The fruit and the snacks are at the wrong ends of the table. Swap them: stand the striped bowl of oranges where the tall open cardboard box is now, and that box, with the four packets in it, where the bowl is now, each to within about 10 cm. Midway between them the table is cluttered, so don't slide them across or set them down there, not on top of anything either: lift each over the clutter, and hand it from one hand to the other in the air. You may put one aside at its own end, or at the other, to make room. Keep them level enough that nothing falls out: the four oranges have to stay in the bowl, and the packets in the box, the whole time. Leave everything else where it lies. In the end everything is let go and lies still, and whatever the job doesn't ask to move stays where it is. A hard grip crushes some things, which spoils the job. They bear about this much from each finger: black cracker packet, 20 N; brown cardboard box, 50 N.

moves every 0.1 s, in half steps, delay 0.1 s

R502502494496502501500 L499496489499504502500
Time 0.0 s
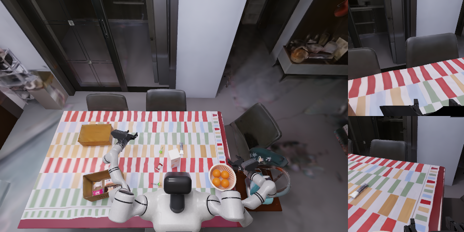C557 R605807363467558575592502539062e587765273 L424804412522556580596501473062e429765298

R502502488489504501500 L500492479497510501500
R503504478483504501495 L497488465494516504500
R507506473479506500495 L495482456494520506500
R510508470475506500494 L494478448494524506495e445484482
R509508467473506500500 L494478441492526506495e443480481
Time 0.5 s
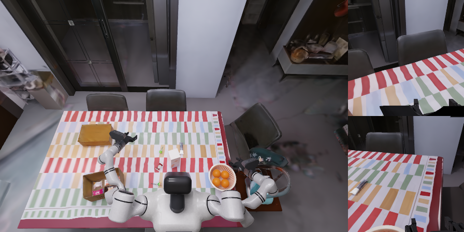C557 R605808358469566568594508534057e588765273 L425801405531559575592502460062e423764296

R509506465473508500494 L489476436491528508493
R507506465470508501495 L493472437493528508500
R508506463468508500493 L492472434493530508495
R510504463468508500495 L493472430491530510500
R507502477481504500500 L491482457494518506500
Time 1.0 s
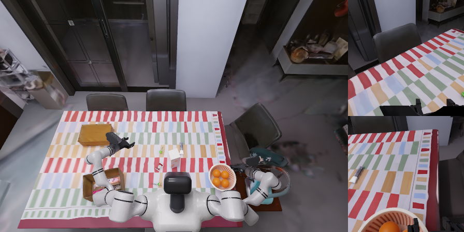C557 R607810349473582550596518522049e593762275 L425795388545566560578504438053e411758294

R509502480484504499495 L493482458494520506500
R507506471475508500500 L496478440492526506500
R505502478481504500500 L495480456494520504500
R506500481483504501500 L493482456494520504493
R507504473477508501500e527480507 L496478440491526508493
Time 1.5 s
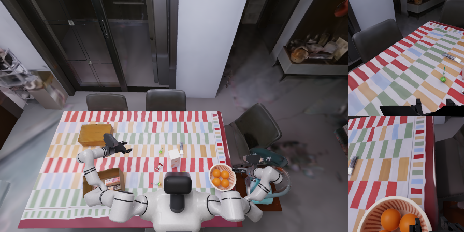C557 R608811343474589536597522514043e597759278 L424790376552571547565503424051e403752293

R506502481484504499500e525482502 L497478457494520506495
R507502477481504500492 L497482463496518505500
R508504469476508503492 L498484460494520504500
R507500479481504500495 L499486466494516504500
R506500481484504499495 L498486474497512503495
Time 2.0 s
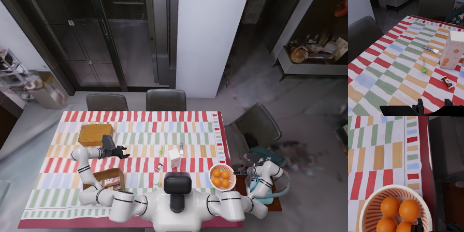C557 R610813336474594521597525503036e602755281 L424786365556576533550501413046e398746294

R504502480483504501500e523478506 L498488474497512503495
R506502483485504501500e525476502 L499490477497512503500
R509500486487504500500 L499492483499510502500e484480491
R506500489492504499500 L500494487499506502500e483482488
R504498493494502500500 L493496489499502502500
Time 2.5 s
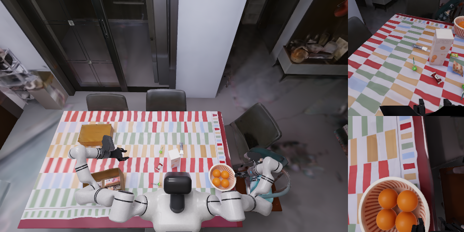C557 R610814332474596509596526496031e606751283 L424783359557578526541500409042e396742294

R505500491492502499500 L497496489497504501500
R502500492492502499500e518482497 L498496487497506501500
R502500492494502500500e518480495 L499496489499506502500
R507498492494502500500 L499496489499504502500
R504500493 L500498494e488486492
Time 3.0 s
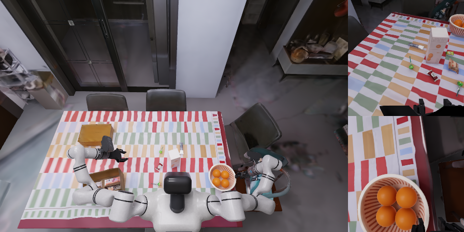C557 R611814330474596504596526492031e609748283 L424782357557579523538500408042e394740293

Le490486492
L494498500
hold
hold
hold
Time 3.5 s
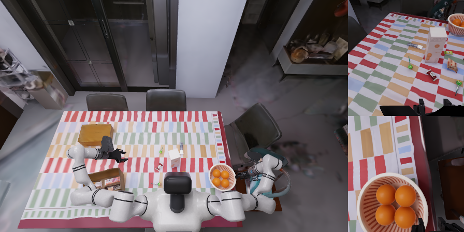C557 R611814330474596503596526492031e609748284 L424782356557579523537500407042e393738292

hold
R495516509 L483506494496502507500
R490534518 L466510489493504515500
R484552518 L447514483493506523500
R482562511 L435518479491506527500
R484548503 L451512484493504521500
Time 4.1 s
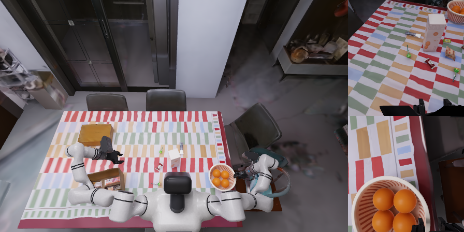C557 R610821332474597502596526491031e607750285 L416785353548586517535499406042e391735293

R485536501 L450512486493504521500e485468495
R489536501 L439518480491506527500e485464495
R490534499 L440512485494504523500
R494518498500500500468 L442514483493504523500
R496506499500500500468 L435518481491504527500
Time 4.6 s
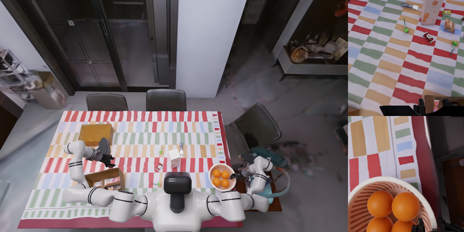C557 R607830333474597502596526492025e604753285 L402789348530595509531499405042e388728292

R498502499502500501481 L444514486492506525500
R498492499 L449512488493506521500
R498484499 L453510489494504519500
R496480501 L456510488494502519500
R497482503 L468506494498504514500
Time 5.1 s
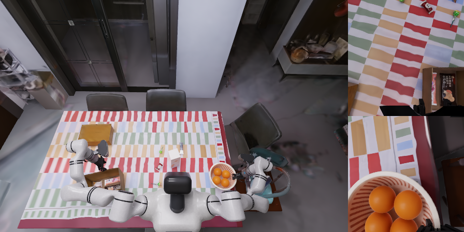C557 R607829332475597502596525492003e604753284 L388794343512599500528497404042e387726292

R497480503 L476506496498504512500
R497478501 L477506494497502510500
R497478503 L481504494498502508500e496490499
R497480503 L484502497498502506500
R497484503 L488502498498502506500
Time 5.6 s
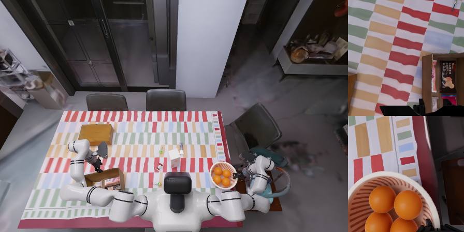C557 R607824332475597502596525492003e605752284 L382795341503600497526497403042e387724292

R497488503 L492502499
R494488504 L497500503
R496486505 L499498504
R496484505
R496488505
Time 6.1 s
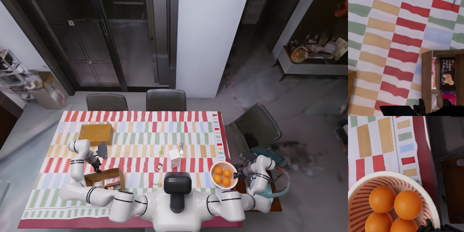C557 R607822332475597502596525491003e605752284 L381796341501600496526496403042e387724292

R497492503e509492497
R497496503e508492496
R499496504
R497498501
R497498501
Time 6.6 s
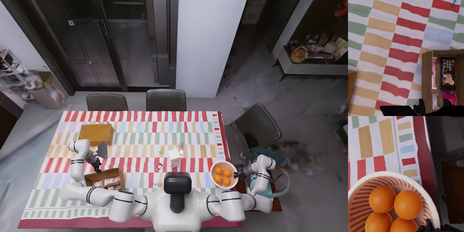C557 R607821332475597502596525492003e606751284 L381796341501600497525497403042e387724292

R496498501
hold
hold
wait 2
R496500518500506500497 L498520493
R491500533500512500497 L494538487
